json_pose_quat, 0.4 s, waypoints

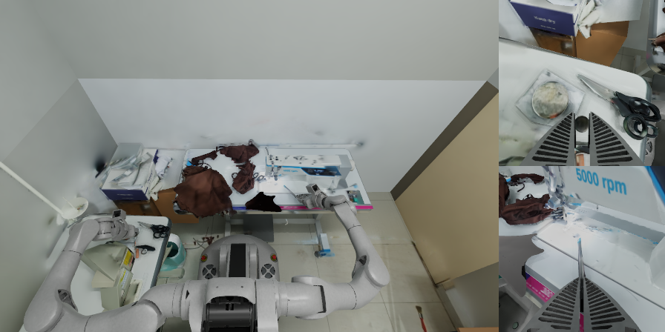R 611 -355 66, 58 38 -72, 55 -84 0, 1. L 385 547 71, 36 8 -93, 23 -97 0, 21. Camera -129 -41 1233, 64 -2 -77, -1 -100 1
{"right": {"position": [0.611, -0.355, 0.066], "rotation": [0.107, -0.889, -0.264, -0.360], "gripper": 0.001}, "left": {"position": [0.385, 0.547, 0.071], "rotation": [0.021, -0.976, -0.113, -0.185], "gripper": 0.021}}

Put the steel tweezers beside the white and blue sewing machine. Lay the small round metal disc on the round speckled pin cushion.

{"right": {"position": [0.599, -0.363, 0.058], "rotation": [0.119, -0.876, -0.312, -0.349], "gripper": 0.000}, "left": {"position": [0.395, 0.567, 0.066], "rotation": [0.023, -0.977, -0.110, -0.183], "gripper": 0.000}}
